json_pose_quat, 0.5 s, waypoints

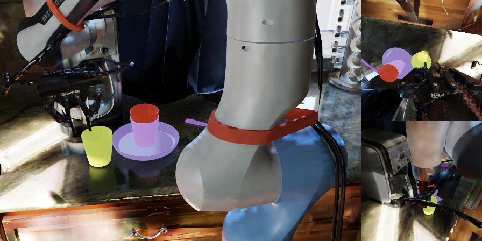R 417 324 111, 3 -13 -99, -17 98 -13, 34. Camera -485 170 639, 86 -9 -50, -10 -100 0
{"arm": {"position": [0.417, 0.324, 0.111], "rotation": [0.007, -0.087, 0.994, -0.064], "gripper": 0.034}}

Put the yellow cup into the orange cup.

{"arm": {"position": [0.417, 0.323, 0.086], "rotation": [0.005, -0.084, 0.994, -0.063]}}
